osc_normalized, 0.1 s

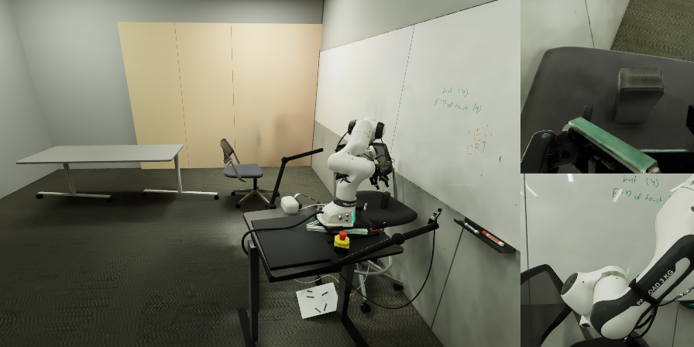R 507 306 28, 14 -66 -74, -99 -15 -5, 84. Camera -825 -1224 824, 23 91 -35, 97 -24 0

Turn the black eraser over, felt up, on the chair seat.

[0.000, 0.000, 0.000, 0.000, 0.000, 0.000, -1.00]
